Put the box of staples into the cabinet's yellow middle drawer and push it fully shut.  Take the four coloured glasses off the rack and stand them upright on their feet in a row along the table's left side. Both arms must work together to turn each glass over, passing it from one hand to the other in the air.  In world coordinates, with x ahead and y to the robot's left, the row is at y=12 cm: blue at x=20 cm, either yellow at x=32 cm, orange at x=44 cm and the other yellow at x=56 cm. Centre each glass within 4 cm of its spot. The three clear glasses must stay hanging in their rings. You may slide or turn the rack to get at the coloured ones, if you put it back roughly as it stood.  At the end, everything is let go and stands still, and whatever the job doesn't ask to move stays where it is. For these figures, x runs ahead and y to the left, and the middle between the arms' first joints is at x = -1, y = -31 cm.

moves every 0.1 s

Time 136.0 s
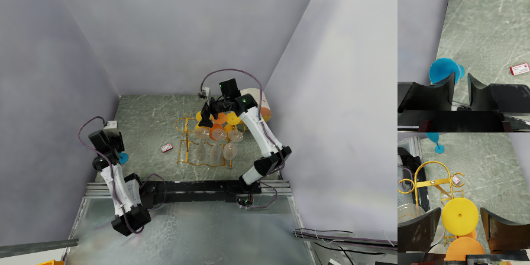C559 R508659368418555516520502598087 L399692349476560576597512522026

L500486499504500503500
L500488500503500502500
L499488500503500502500
L499488500503500502500
L499488500503500502500
L499489500503500502500
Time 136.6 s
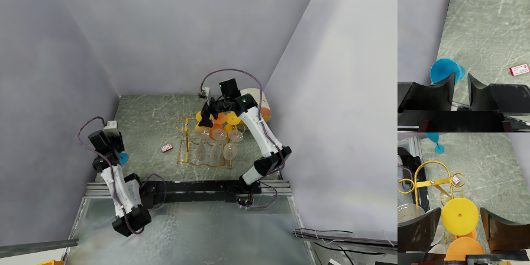C559 R508659368418555516520502598087 L399690349475559577597512522026

L500490500503500502500
L500495500
hold
hold
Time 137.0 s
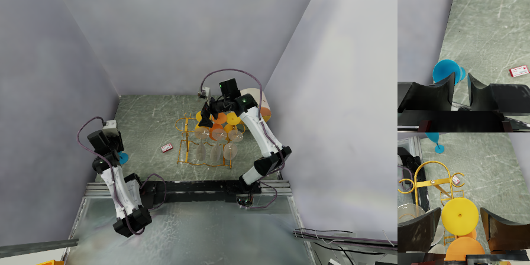C559 R508659368418555516520502598087 L399688348474557578597513523026

hold
R500499500500500501473
R500499500500500501473
R500499500500500501480
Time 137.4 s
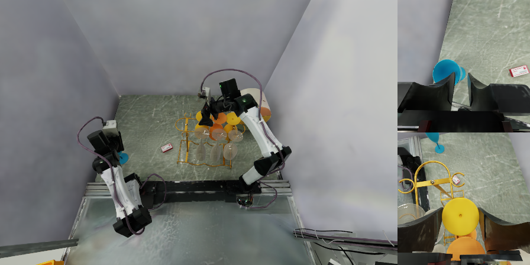C559 R508659368418555515520502598075 L399688348474557578597513522026

R500499500500500500487
R500499500500500500487
R500499500500500500487
R499494501501500501490 L504498504500501496500
R499488502503500502490 L509495507501501492500
R499484506504501503490 L516490513502501485505
R500479511505502504490 L522488517503501478505
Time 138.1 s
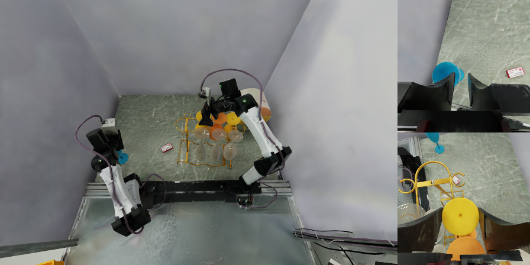C559 R508658367418555516520502598075 L400686350476556579597510522027

R500480516505503503490 L530485521504501471508
R500484521504503503490 L535485522504501465505
R500491525502504502490 L539483524504501462507
R500498528500504501490 L542481524504501459500
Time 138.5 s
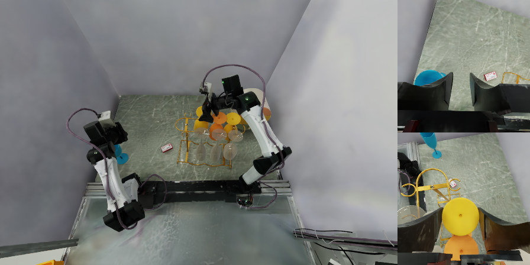C559 R508653370417552520521497598075 L406680357491555583597485520036

R499500526499507500490 L543479525504501458507
R498498523498510500490 L542476526505501458505
R499496525495517500490 L541473528507501459508
R500493531493523501490 L541470529508501459505
